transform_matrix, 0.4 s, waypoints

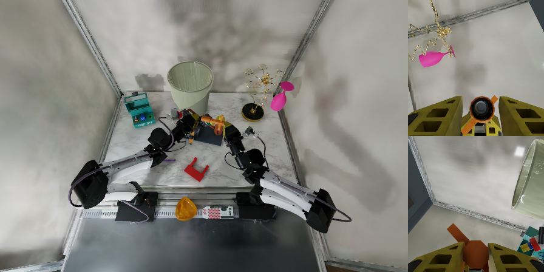R 247 -120 344, 86 41 29, 34 -4 -94, 18. L 279 1 349, 61 -75 24, -33 3 94, 29. Camera -172 -11 952, 51 -2 -86, 0 -100 2
right matrix: 0.375 0.336 0.864 0.247 -0.911 -0.041 0.411 -0.120 0.173 -0.941 0.291 0.344; gripper: 0.018
left matrix: 0.715 -0.332 0.615 0.279 0.660 0.032 -0.750 0.001 0.229 0.943 0.242 0.349; gripper: 0.029

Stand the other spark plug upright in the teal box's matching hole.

right matrix: 0.369 0.334 0.868 0.249 -0.913 -0.047 0.406 -0.121 0.176 -0.942 0.287 0.343; gripper: 0.000
left matrix: 0.715 -0.332 0.615 0.279 0.660 0.032 -0.750 0.006 0.229 0.943 0.242 0.348; gripper: 0.000
